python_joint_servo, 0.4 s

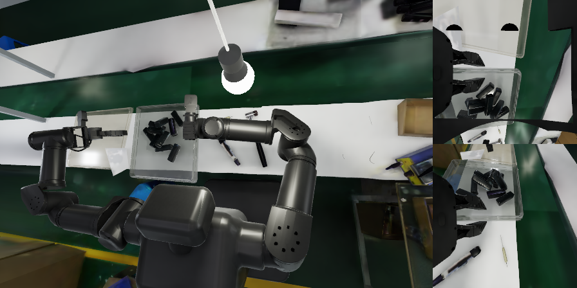R joints -65 -15 80 -103 -141 4 -72, 373 164 107, 16 39 -91, 5 -92 -38, 38. L joints 42 88 43 -77 65 71 -46, 367 573 104, 22 -34 -91, 0 -94 35, 36. Camera 153 -211 972, 17 28 -95, 4 -96 -28
right.servo_j([-1.132, -0.263, 1.399, -1.798, -2.468, 0.061, -1.251])
right.gripper.move(0.038)
left.servo_j([0.728, 1.539, 0.749, -1.342, 1.137, 1.244, -0.799])
left.gripper.move(0.036)

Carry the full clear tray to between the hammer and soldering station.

right.servo_j([-1.121, -0.201, 1.421, -1.750, -2.441, 0.010, -1.270])
right.gripper.move(0.036)
left.servo_j([0.748, 1.574, 0.722, -1.302, 1.164, 1.230, -0.804])
